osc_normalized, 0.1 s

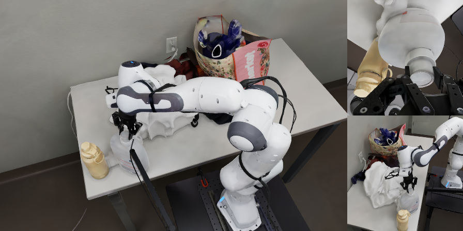R 333 424 296, -23 24 -94, -73 -68 0, 44. Camera -337 422 1329, 55 -18 -81, -31 -95 0

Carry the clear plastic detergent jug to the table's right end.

[-0.021, -0.094, 0.025, 0.003, 0.004, -0.042, 0.92]
